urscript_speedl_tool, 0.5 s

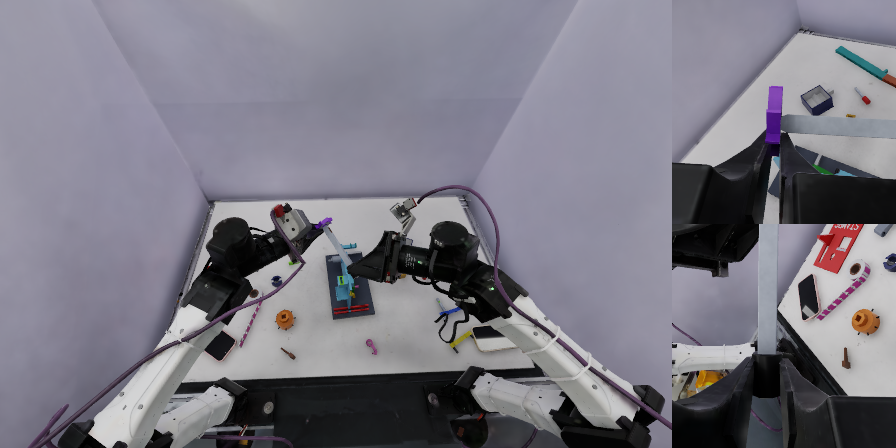R 41 495 271, -91 22 35, 38 78 49, 20. L -40 475 358, 82 4 57, 54 27 -79, 8. Camera 878, 0 79 62, 100 0 0

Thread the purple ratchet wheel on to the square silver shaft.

speedl(in_tool([0.000, 0.001, 0.000, 0.00, 0.00, 0.00]), a=5) # right
rq_move(236) # right
speedl(in_tool([-0.004, -0.023, 0.003, 0.01, -0.01, 0.02]), a=5) # left
rq_move(255) # left
